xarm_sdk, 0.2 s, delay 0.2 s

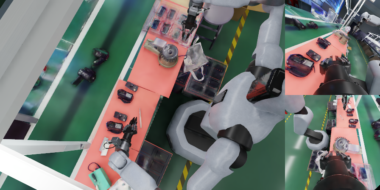R 390 -345 183, -9 46 -88, 98 17 0, 17. L 441 224 88, 12 -86 -50, -76 -40 51, 15. Camera 325 340 1365, 11 -20 -97, -89 -46 0
right.set_servo_cartesian([390.1, -345.3, 182.5, -179.8, -28.0, 99.9])
right.set_gripper_position(165)
left.set_servo_cartesian([440.6, 223.7, 88.0, 134.6, -44.5, -26.8])
left.set_gripper_position(146)

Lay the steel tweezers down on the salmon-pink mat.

right.set_servo_cartesian([390.2, -345.5, 182.6, -179.8, -28.0, 99.9])
right.set_gripper_position(167)
left.set_servo_cartesian([441.8, 224.9, 90.1, 134.6, -44.5, -26.6])
left.set_gripper_position(151)
